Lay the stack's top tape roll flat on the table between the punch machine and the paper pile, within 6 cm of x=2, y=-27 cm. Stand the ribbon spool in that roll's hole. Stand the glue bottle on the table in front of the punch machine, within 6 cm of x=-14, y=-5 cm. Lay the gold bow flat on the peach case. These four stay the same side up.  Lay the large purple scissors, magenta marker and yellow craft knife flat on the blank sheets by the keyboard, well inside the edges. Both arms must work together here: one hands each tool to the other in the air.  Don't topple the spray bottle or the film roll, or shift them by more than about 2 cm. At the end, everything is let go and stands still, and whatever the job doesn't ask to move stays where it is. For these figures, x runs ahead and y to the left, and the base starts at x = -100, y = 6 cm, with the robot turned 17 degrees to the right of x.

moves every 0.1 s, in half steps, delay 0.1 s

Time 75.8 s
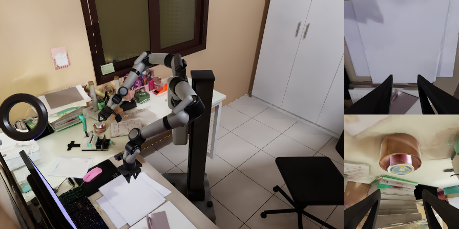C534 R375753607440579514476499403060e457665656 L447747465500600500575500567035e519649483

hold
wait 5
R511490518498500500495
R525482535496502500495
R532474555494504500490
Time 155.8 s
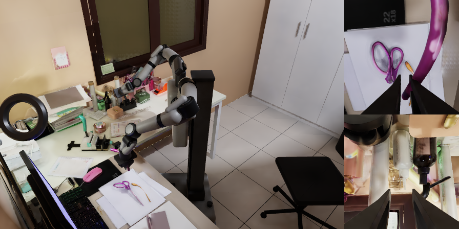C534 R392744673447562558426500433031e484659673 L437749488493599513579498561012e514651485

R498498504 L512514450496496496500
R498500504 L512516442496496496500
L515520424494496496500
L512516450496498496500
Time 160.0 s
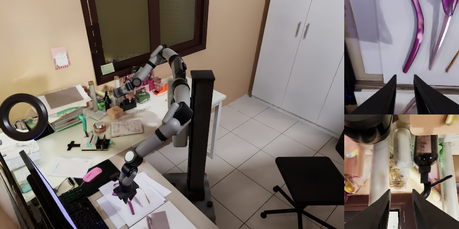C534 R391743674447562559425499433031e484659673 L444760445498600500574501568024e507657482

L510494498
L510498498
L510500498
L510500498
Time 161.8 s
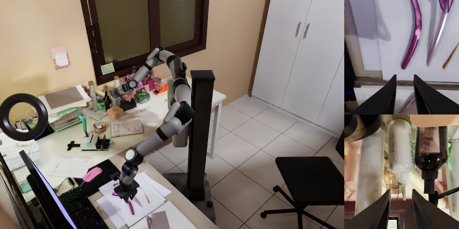C534 R383748680447560560425499434031e478664672 L445758444500600500573500568024e508656482

R490522506
R492522506
R496518502
R496516502
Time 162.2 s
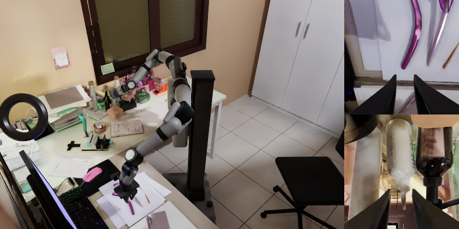C534 R381751682447560560425499434031e476666672 L445758444500600500573500568024e508656482

R494514502
R494516504
R496518502
R496516502
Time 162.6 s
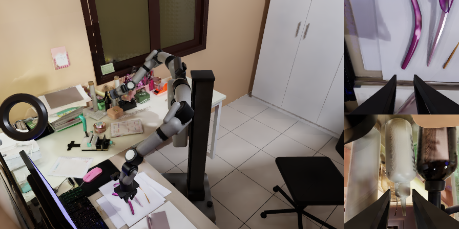C534 R380752684447560560425499434031e475667672 L445758444500600500573500568024e508656482

R500514498
R500510496
R500508494
R502508494
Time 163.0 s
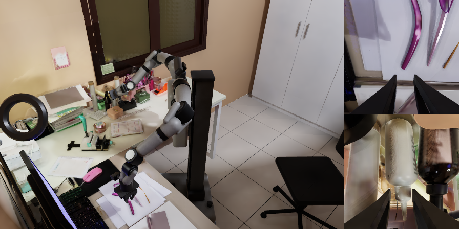C534 R380753684447560560425500434031e474667672 L445758444500600500573500568024e508656482

R502508496
R502508496
R500506498
R500504498
hold
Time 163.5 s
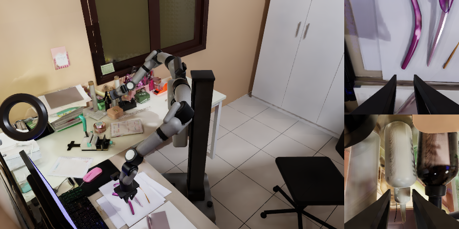C534 R380754684447561559425500434031e474667672 L445758444500600500573500568024e508656482

hold
R500502500500500498494
R500502498500500498494
R500500500500500500488
R500500502500500500488
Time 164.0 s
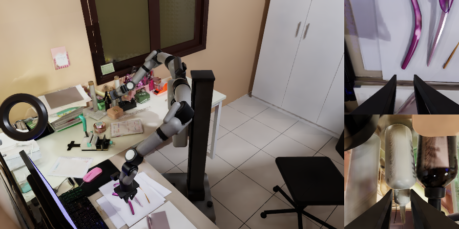C534 R380754684448562559425500433024e474667672 L445758444500600500573500568024e508656482

R500500502500500500488
R500500502500500500488
R500502502500500500494
R500502502500500500494
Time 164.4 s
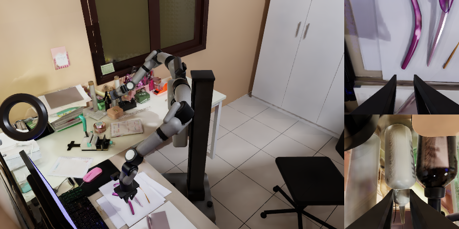C534 R380754684448562559425500433022e474667672 L445758444500600500573500568024e508656482

R502486500500500500494
R502470498500500500504
R502448498
R502432498
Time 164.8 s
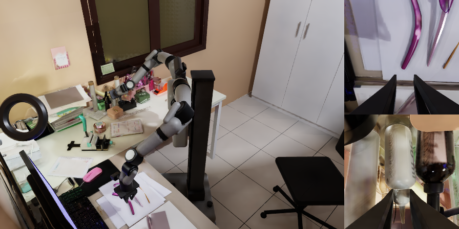C534 R380751683448562558426500433022e475665672 L445758444500600500573500568024e508656482

R504414498
R506402498
R504412500
R502432500
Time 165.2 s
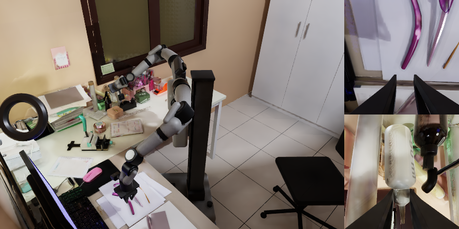C534 R380736682448563558426501433022e481659672 L445758444500600500573500568024e508656482

R504470498
R504494498
hold
hold
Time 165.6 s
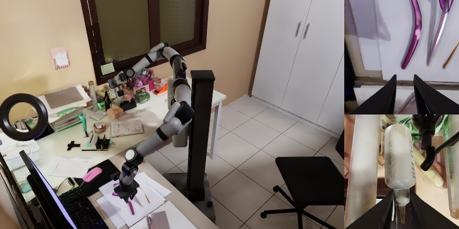C534 R380730682447562558426500433022e484656672 L445758444500600500573500568024e508656482

hold
hold
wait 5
R515500481500496500500
R529500461500490500500
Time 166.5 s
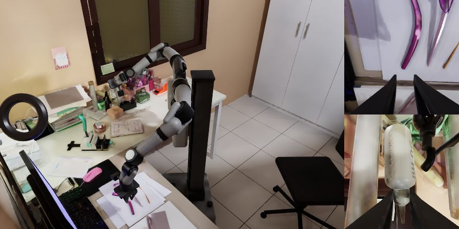C534 R381730681448562558426500433022e485655672 L445758444500600500573500568024e508656482

R538500445502484502500
R540500447502484502500
R538498443502484502500
R523494461502490502500
